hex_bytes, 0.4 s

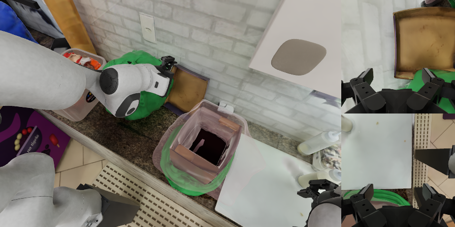R 343 493 2, 0 100 0, -49 0 -87, 85. L 8 499 511, 53 55 65, -31 84 -45, 85. Camera 793, 0 85 53, 100 -1 0

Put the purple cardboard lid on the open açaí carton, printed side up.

8008008008008008000038107B387E88B7FE80A004
